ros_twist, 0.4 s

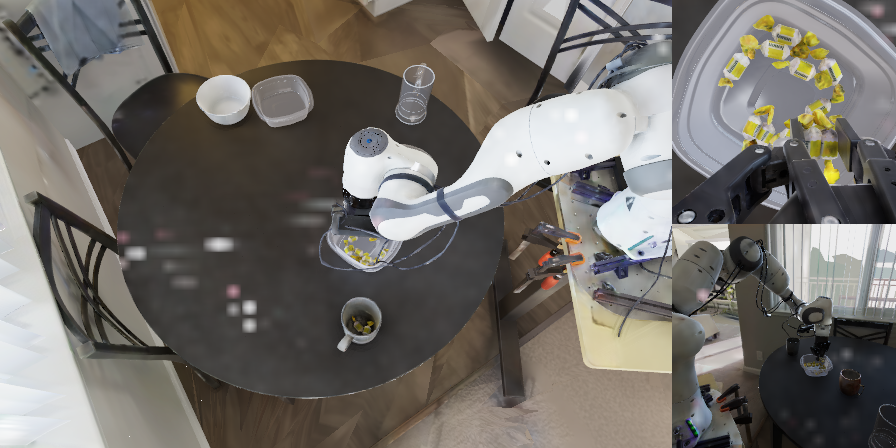R 668 59 79, 2 1 -100, 100 0 2, 28. Camera 680 552 1053, 4 -46 -89, -100 -7 -1

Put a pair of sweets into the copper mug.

twist: {linear: {x: 0.046, y: -0.095, z: 0.106}, angular: {x: 0.00, y: 0.00, z: 0.00}}
gripper: {position: 0.000}
